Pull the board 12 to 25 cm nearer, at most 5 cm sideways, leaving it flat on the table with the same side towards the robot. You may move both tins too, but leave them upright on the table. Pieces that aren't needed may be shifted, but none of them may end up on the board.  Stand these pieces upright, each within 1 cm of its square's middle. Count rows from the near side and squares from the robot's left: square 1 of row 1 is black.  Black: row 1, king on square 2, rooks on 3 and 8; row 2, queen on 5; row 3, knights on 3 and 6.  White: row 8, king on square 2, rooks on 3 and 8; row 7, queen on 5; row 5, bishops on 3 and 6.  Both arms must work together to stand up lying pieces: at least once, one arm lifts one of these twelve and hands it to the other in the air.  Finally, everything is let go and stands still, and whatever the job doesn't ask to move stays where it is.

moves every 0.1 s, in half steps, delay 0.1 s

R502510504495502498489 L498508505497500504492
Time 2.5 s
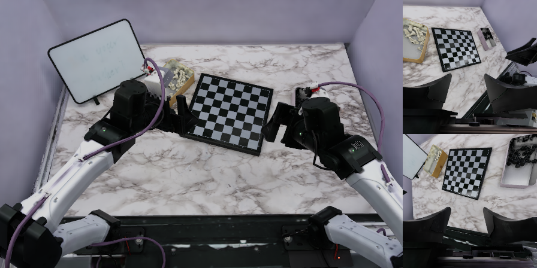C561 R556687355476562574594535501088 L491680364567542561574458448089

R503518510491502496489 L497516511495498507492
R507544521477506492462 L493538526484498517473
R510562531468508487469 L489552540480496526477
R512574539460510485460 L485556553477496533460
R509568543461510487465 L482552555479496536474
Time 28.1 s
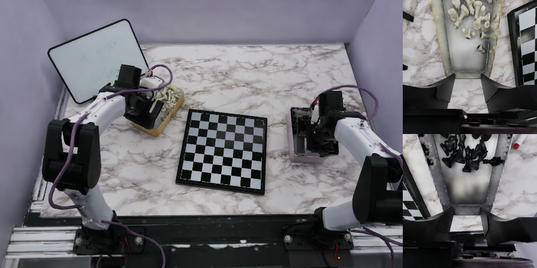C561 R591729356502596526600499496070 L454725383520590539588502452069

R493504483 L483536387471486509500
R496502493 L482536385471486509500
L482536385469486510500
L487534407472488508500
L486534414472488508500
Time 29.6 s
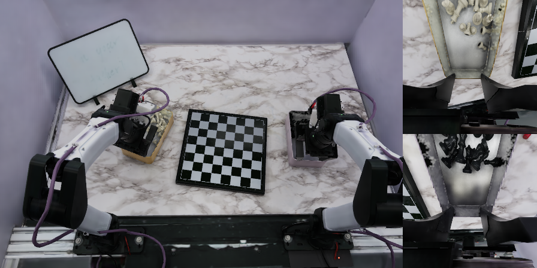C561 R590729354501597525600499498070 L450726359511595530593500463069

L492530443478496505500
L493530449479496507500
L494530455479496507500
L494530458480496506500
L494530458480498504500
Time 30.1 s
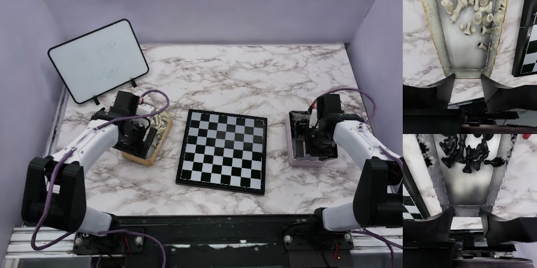C561 R590729354501597525600499498070 L450726357510595529593501464069

L494530458480498504500
L494526463482498505500
L497522472486498503500
L499514485490500503500
L499510494
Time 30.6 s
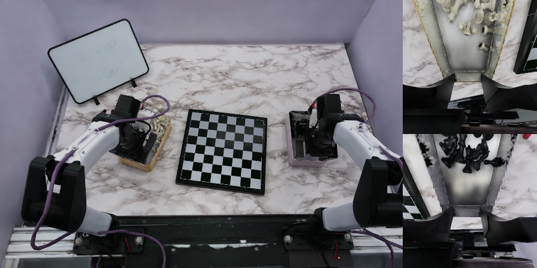C561 R590729354501597525600499498070 L449728352509597522594499465069

L499504498
hold
L500498504
L500498504
L500498504
L500498504
L500498504
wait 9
R500484509500500500495 L503482510502500499493
R500468516500500500495 L506464515502500499493
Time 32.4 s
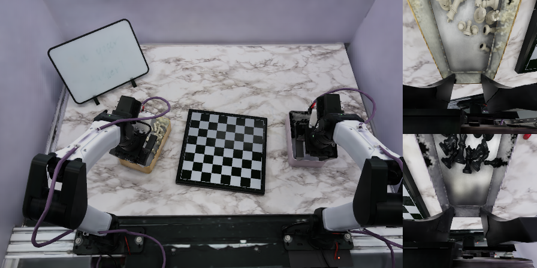C561 R590730354501597525600499498069 L449729352508598520594499465068

R500444518500500500481 L507442517502500499480
R499420519500500500484 L507424517502500499485
R499416528507500501473 L511426526508500498475
R495420534514500501484 L517430536515500494485
R495450534516502500487 L518456538519500492488
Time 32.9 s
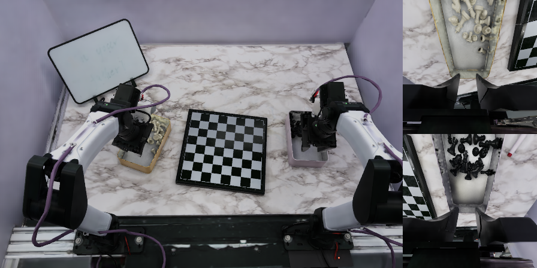C561 R590720359501596528600499498040 L450720357509597523594500465039

R495470530516502500500 L519474535519500492500
R497484529516502500500 L518488534517498493500
R499486532518502500500 L519490535518498491500
R499490532518502500500 L518494534516498492500
R497492529516502500500 L518498529514498492500
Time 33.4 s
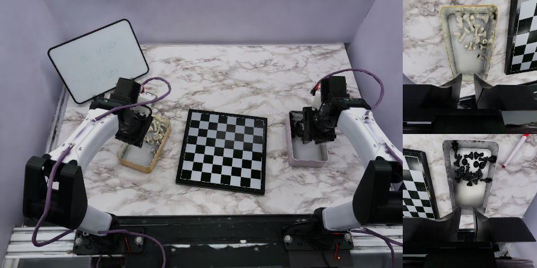C561 R589717365501594535600500499033 L452716362511594531594501465033

R498496526516502500500 L517502527514498492500
R499500523513504500500 L518506525511498492500
R500500516512504501500 L514508518510498493500
R500496513509504500500 L512508510505498493500
R502496508507504501500 L511508503502500495500
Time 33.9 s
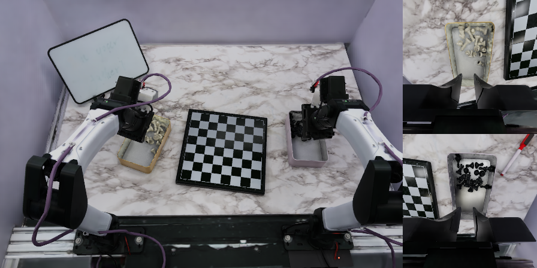C561 R589718368501592540600500499033 L453716366512592537594502465033

R501494506504504500500 L510506502
R502496504 L510506502
R501496502 L510504502
R501496502 L509504500
R503496501 L508504498
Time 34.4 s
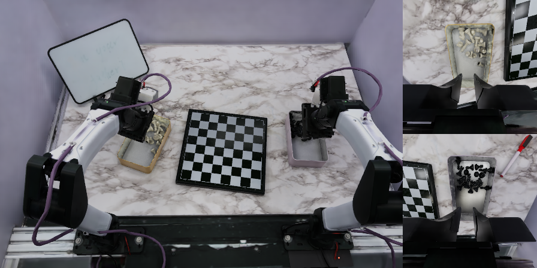C561 R588718369501591541600500498033 L453717367513592538594501465033

R503496501 L507504496
R503496501 L506500499
R503496501
R502496499
R502496499
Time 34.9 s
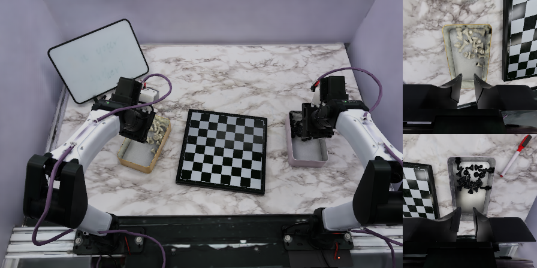C561 R589718369501591542600500497033 L454717366514592537594499465033

hold
hold
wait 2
R506496511504514500500 L503496505500516504500
R510490524509530500500 L507490512499532507500
R516486534513544500500 L512486518500546509500
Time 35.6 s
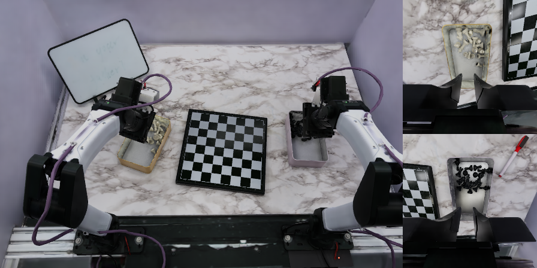C561 R589717369502590543600500495033 L454718366515592537593500463033

R519482544517552498500 L515478524501554511500
R523482551517556498494 L517474523501560511500
R524484558519558497494 L515478519499562512500
R526486561520560499495 L514482518499562512500
R526486561521562498500 L515486515498564513500
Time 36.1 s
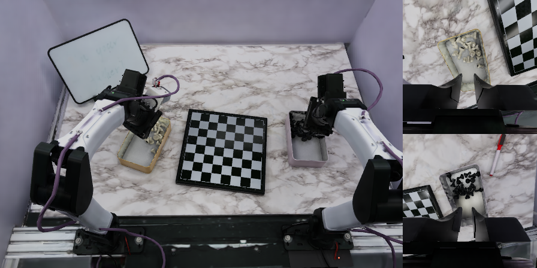C561 R592716374518587546593500463027 L457716371520593530576504435033

R526488561521562498500 L515488515498564513500
R527488563522562495500 L515488515498564513500
R528494562522562495500 L515492515499564512500
R530498561522562495500 L514494513498564513500
R532504556520560496500 L514498513497564511500
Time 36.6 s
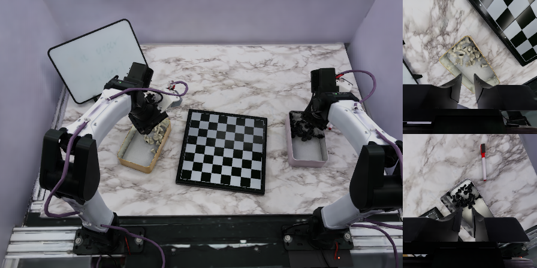C561 R595717381535582544575503434027 L460717375522595521549508413033

R533506553520556496500 L515500515497564511500
R531512542516544496500 L515502510498558508500
R530516531513532495500 L513502507498552508500
R528516523509520495500 L511500503498544505500
R524510519507514496500 L508494502497532504500
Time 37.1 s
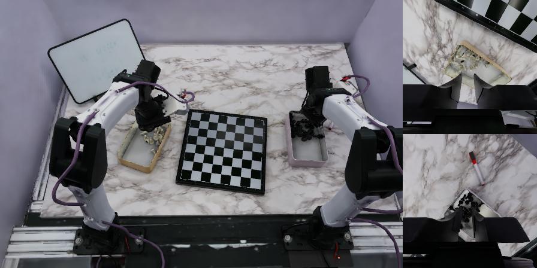C561 R598721387545579541559509419027 L462719378522597513520508402033

R519510510504510495500 L509496500498524501500
R519512506500508496500 L511498499498518501500
R519512501497508495500 L513504495498514501500
R517514498495506496500 L515508494497512499500
R519514497494506494500 L513510495497510499500
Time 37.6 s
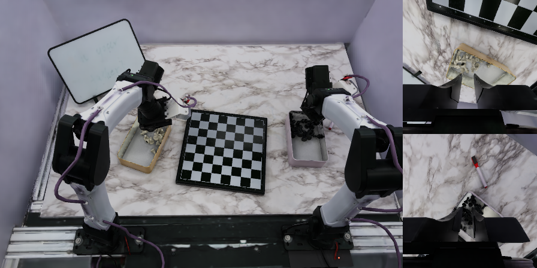C561 R598720388546578543557511419027 L463720378521597511511508401033

R517512498495504496500 L509510495499510498500
R512506498 L506508494499508498500
R507500501 L505506493497506499500
L502506492497506499500
L502504490496506500500
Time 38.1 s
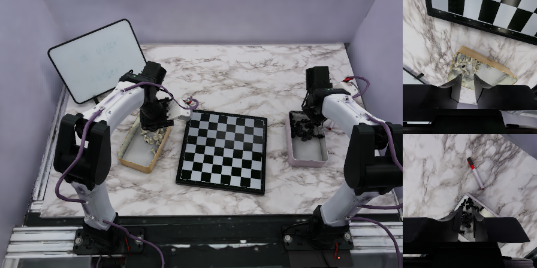C561 R600722388548578540555508417027 L464721379522597511509509401033

L502504490496504500500
L502504490
L499504489
L499504489
L498504492
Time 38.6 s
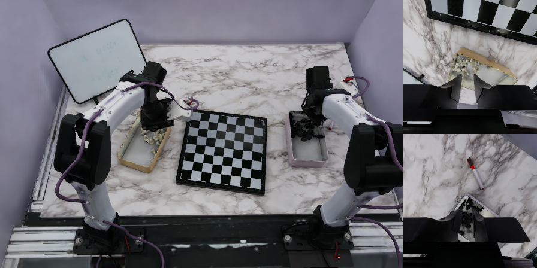C561 R600722388548578540555509417027 L465721378522597510507509401033

L498504492
L498502496
hold
hold
hold
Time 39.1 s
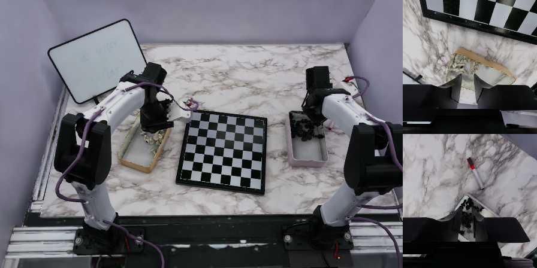C561 R600722388548578540555508417027 L465722377522597509507507401033

hold
R500500500 L502502499500502500493
R504502500500502500500 L505504497500502500493
R506504499 L506506494498502501495
R508506498498504501500 L508508494
R507510496 L506516494496502502500
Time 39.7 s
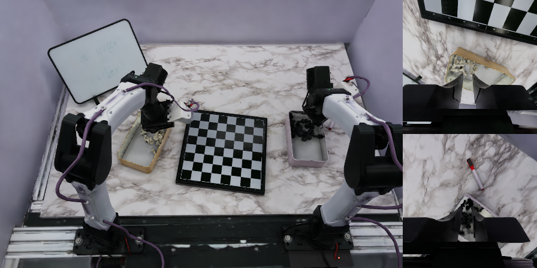C561 R601722388549578540555509417027 L465722377522597508506507400026

R505514497496502500500 L503524494492502502500
R503524496493502499500 L500532496490500503500
R500530496491502500500 L498532496490500503500
R500526496491502500500 L499520498
R501520497494502501500 L500514500496500502500
